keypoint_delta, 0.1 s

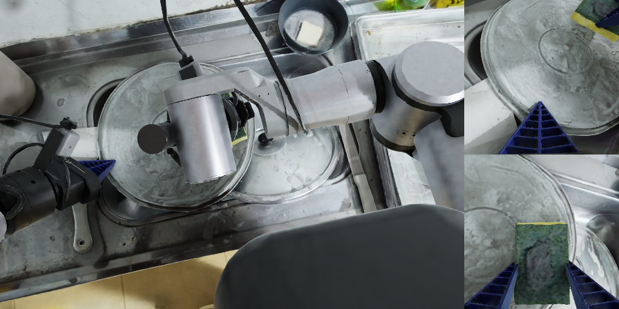R -22 688 268, 2 90 44, 91 -20 36, 64. L -238 709 188, 50 68 54, 82 -17 -55, 0. Camera 844, 0 96 28, 100 0 0

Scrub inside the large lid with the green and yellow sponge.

R547470492526499487452524458 L499504498499502498499502498
